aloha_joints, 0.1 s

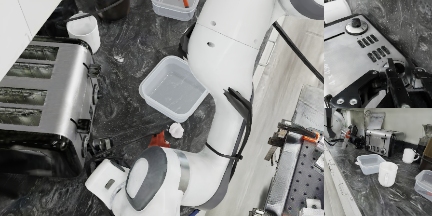R joints -26 53 64 -126 -119 90 65, 596 176 49, 71 -51 -49, -18 54 -83, 22. Camera 288 520 963, 19 -47 -86, -92 -38 0
[-0.461, 0.924, 1.114, -2.194, -2.073, 1.569, 1.131, 0.24]

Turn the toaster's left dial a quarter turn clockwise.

[-0.625, 0.929, 1.204, -2.227, -2.045, 1.742, 1.152, 0.00]
